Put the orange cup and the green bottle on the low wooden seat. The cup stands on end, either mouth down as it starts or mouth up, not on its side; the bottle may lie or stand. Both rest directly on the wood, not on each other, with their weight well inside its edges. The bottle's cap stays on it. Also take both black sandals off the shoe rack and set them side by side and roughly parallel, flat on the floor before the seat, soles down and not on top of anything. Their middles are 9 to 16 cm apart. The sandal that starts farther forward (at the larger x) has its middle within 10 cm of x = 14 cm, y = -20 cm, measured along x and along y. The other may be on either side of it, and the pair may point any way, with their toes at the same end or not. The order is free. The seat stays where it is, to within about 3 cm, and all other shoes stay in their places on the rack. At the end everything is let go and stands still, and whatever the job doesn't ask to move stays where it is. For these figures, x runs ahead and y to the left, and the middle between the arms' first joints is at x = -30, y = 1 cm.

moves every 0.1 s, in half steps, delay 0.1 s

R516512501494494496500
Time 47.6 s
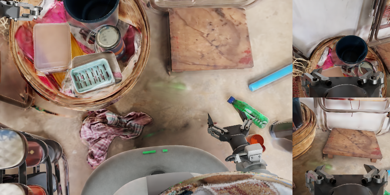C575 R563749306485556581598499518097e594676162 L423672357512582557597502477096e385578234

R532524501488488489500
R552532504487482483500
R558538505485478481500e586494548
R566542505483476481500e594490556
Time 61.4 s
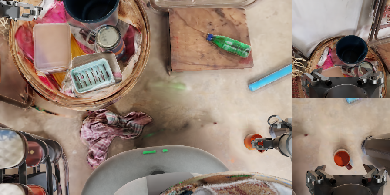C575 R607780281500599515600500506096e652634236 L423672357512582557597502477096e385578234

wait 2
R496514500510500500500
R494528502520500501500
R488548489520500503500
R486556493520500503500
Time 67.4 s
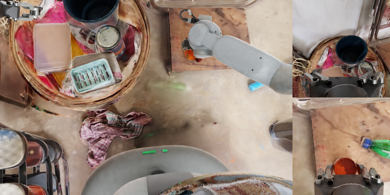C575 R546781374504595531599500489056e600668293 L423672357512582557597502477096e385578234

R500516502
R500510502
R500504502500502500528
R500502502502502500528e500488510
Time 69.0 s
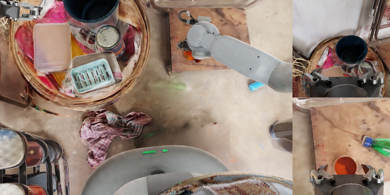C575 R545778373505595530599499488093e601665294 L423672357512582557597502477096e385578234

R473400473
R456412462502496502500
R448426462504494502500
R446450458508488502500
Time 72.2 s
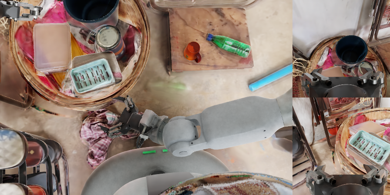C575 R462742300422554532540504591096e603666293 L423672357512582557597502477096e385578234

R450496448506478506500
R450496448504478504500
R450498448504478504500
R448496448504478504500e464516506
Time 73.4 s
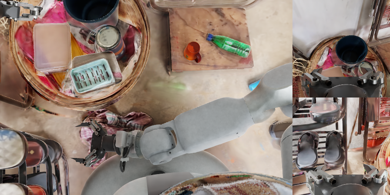C575 R440740275412548506507500600096e586670297 L423672357512582557597502477096e385578234

R483498487502496502500
R484496489502496502500
R486498489500496500500
R488500489500496500500
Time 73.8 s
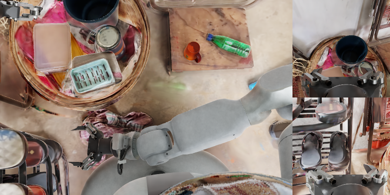C575 R438740273412547504504500600096e585671297 L423672357512582557597502477096e385578234

R488498489500496500500
R488498491502496500500e498514490
R492500496e500514490
R496498502
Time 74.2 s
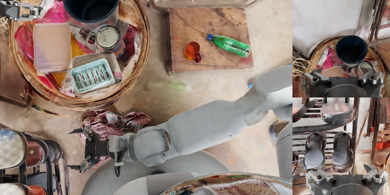C575 R436740270412547501501500600096e584672296 L423672357512582557597502477096e385578234

R498500506
R498498506
R498500506
R500500504
hold
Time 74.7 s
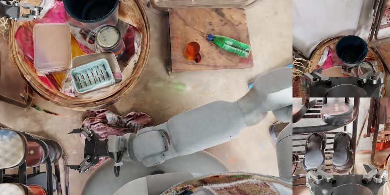C575 R436740271412547502502499600096e583674296 L423672357512582557597502477096e385578234

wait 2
R484518497500504502496
R468536495500506500500
R458550490498506500500
R454552490500508500500e458554462
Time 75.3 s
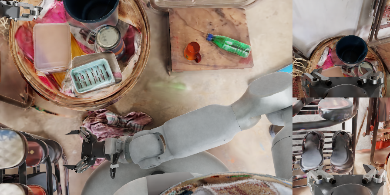C575 R431745271412546505505500600092e579678293 L423672357512582557597502477096e385578234

R452550496e458552460
R446540500
R435524511
R430514505
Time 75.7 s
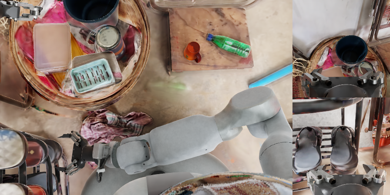C575 R421754270412547507508499600092e570686287 L423672357512582557597502477096e385578234

R430506503e447526472
R436506503e453528466
R464504506498502500460
R486498505500500500460
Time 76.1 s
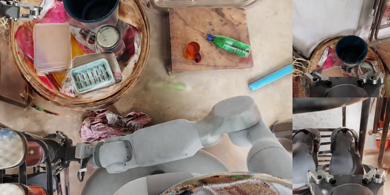C575 R409755271412547507508500600082e561690283 L423672357512582557597502477096e385578234

R498500500500500500467
R500502500500500500475
R500502500500500500475
R500502500500500500475
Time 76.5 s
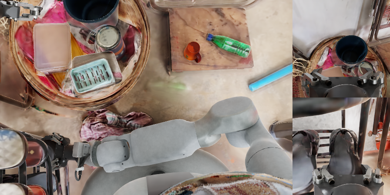C575 R409755271412547507508500600075e561690283 L423672357512582557597502477096e385578234

R504484496
R510466490
R521448487500498504490
R528438489500496508490e552502498
R540440492500496508490e564502497
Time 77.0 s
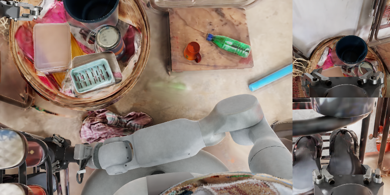C575 R413748268411546506506499600075e566689284 L423672357512582557597502477096e385578234

R546440492500496510490
R528460493500496508490
R510482498
R500494500
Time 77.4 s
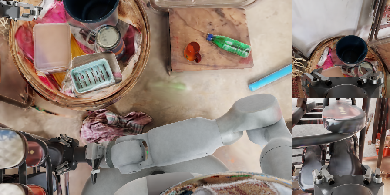C575 R419741267410542504504500600075e574689284 L423672357512582557597502477096e385578234

R498492500
R498492500
R498494500
R498496502
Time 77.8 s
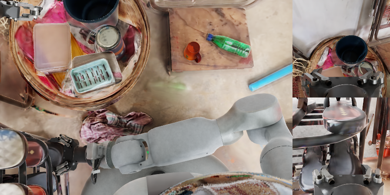C575 R419741267409542503504500600075e574689284 L423672357512582557597502477096e385578234

hold
hold
hold
R524502493500498498490
R549504488500496498490
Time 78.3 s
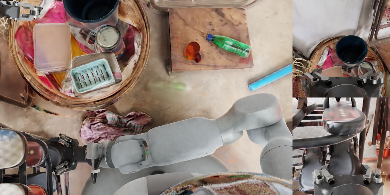C575 R420740267409542503504500600075e576688285 L423672357512582557597502477096e385578234

R569510487500492498490
R575512487500490498490
R576510495500492498490
R576510499500492498490e570478497
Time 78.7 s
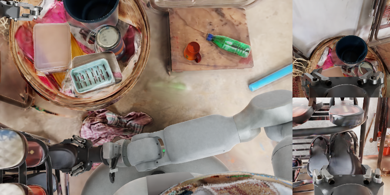C575 R433741265409542498498500600075e587684286 L423672357512582557597502477096e385578234

R576508505500492498490e568472497
R575506513500492498490
R573504519502492498490
R573506521500494496490
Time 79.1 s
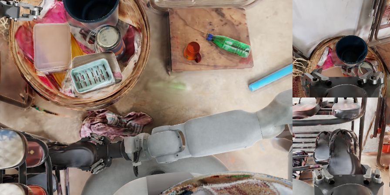C575 R447741267410542492491499600075e599677286 L423672357512582557597502477096e385578234

R571504527500494496490
R569502531500494498490
R567504535
R566504537500498496490
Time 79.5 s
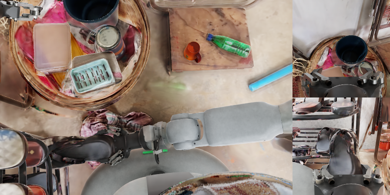C575 R460740273410543489487499599075e610669286 L423672357512582557597502477096e385578234

R564504537
R564502541500498496490
R564504539
R564504543
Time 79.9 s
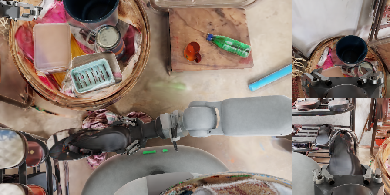C575 R472740280411544487485499599075e618662284 L423672357512582557597502477096e385578234

R566506541498502496490
R566508541500504494490
R566510541500506494490
R564510537500504494490
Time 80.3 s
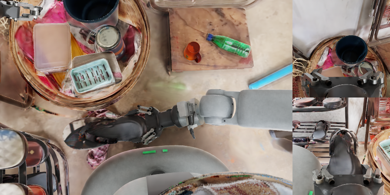C575 R484740288412546488486499599075e625656281 L423672357512582557597502477096e385578234

R566512539500504494490
R564512543500506496490
R566516541498508494490
R566518539498508494490
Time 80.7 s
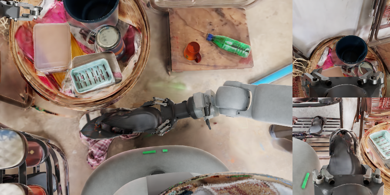C575 R496741296413549490489500599075e630651277 L423672357512582557597502477096e385578234

R564520539500508494490
R562524541500508492490
R562526539498506492490
R560526539498508492490
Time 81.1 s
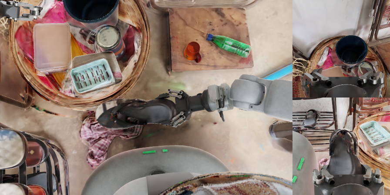C575 R508745303415552494493500600075e634649274 L423672357512582557597502477096e385578234

R560532541500508492490
R558534539500508492490
R558538539500508490490
R556540537498508490490
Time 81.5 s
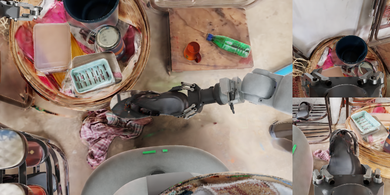C575 R519751311418557499498500600075e635647273 L423672357512582557597502477096e385578234

R554540536498506490490
R554542536498506490490
R551546534500506490490
R549548534500506490490
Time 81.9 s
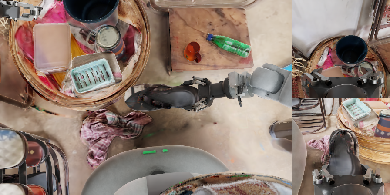C575 R529758319422562502502499600075e635648273 L423672357512582557597502477096e385578234

R549550528498506490490
R549550528498506490490
R547552526498506492490
R547554524498504492490
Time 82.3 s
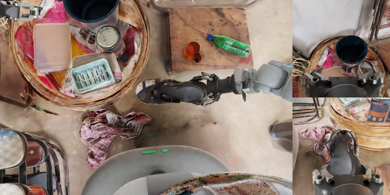C575 R538767325425567505506499600075e633650274 L423672357512582557597502477096e385578234

R547556520498504492490
R547556520498504492490
R548560512498504494490
R548560510
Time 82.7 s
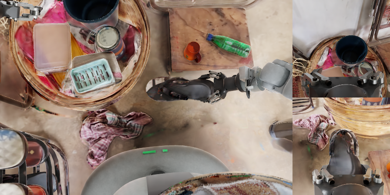C575 R547777330429570507508499600075e630654276 L423672357512582557597502477096e385578234

R538568502498502496490
R530572499498500492490
R520572495498500492490
R516564497498500492490
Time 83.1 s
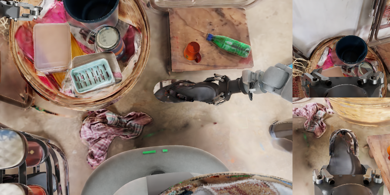C575 R553790330431572506508499600075e626660278 L423672357512582557597502477096e385578234

R514548497
R508538498500500496490
R508538496
R508536496498500494490
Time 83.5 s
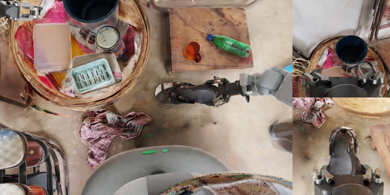C575 R555797330433574506508499600075e622665279 L423672357512582557597502477096e385578234

R508532496498500494490
R506526496
R506524494
R504522494
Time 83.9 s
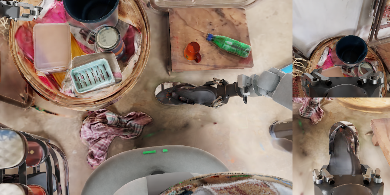C575 R555801330434575506508499600075e619668280 L423672357512582557597502477096e385578234

R504522494498500496490
R504522494
R504516494
R504510494498500498517
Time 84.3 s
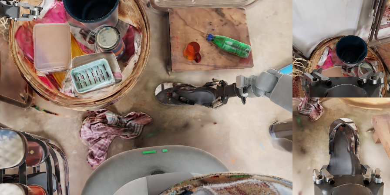C575 R555804330435576506508499600075e617669280 L423672357512582557597502477096e385578234

R504508494498500498517
R502506494498500498514
R502506494500500498505
R502506494
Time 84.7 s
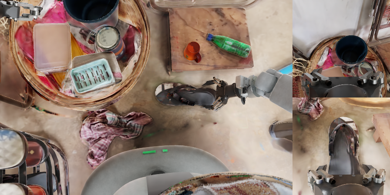C575 R555805330435576506508499600091e617669280 L423672357512582557597502477096e385578234

R504504496
R504502498
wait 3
R504472498
R506444498
R496410504
